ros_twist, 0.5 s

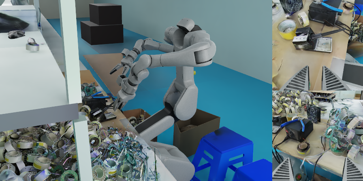R 314 -468 152, 74 35 -57, 43 -90 -1, 119. L 475 86 122, 21 -53 -82, -94 -33 -2, 30. Camera 928 1619 816, -33 -88 -34, -94 35 0

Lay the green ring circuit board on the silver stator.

right_twist: {linear: {x: 0.000, y: 0.000, z: 0.000}, angular: {x: 0.00, y: 0.00, z: 0.00}}
right_gripper: {position: 0.119}
left_twist: {linear: {x: 0.031, y: 0.139, z: -0.088}, angular: {x: -0.01, y: 0.01, z: 0.00}}
left_gripper: {position: 0.030}
